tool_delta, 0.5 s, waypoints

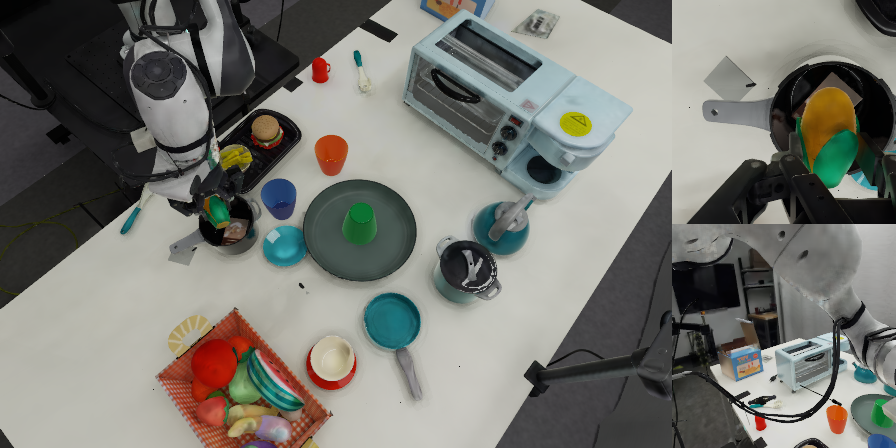R -232 742 409, -3 100 -2, 86 4 50, 45. Camera 880, 1 89 45, 100 -1 0

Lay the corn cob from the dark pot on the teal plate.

R425582498490501446460
